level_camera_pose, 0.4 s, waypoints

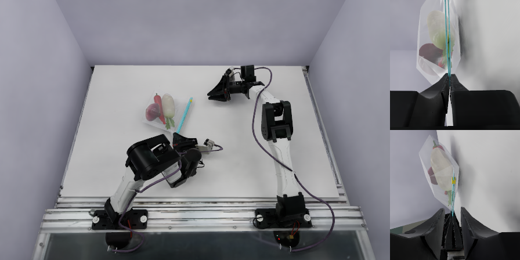R 75 904 715, -96 27 13, 26 96 -7, 24. L -77 923 510, -11 15 98, 19 97 -13, 3. Camera 967, 0 86 50, 100 0 0
R519726429404527513526596493024 L481731377489515598519597487003

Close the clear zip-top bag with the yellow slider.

R519726427404525509524597491024 L485729377491513599522597489000
